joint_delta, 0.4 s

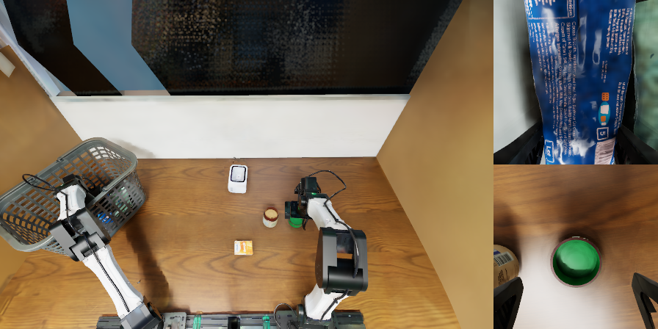R joints -5 100 63 -35 -1 1, 372 -281 84, 31 -2 -95, -8 -100 0, 92. L joints 39 147 129 -64 4 14, 413 581 42, 16 5 -99, 42 -91 2, 54. Camera -49 -47 916, 64 -1 -77, -2 -100 0

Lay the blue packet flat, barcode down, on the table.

R500500500500500500494 L503491583413498504497
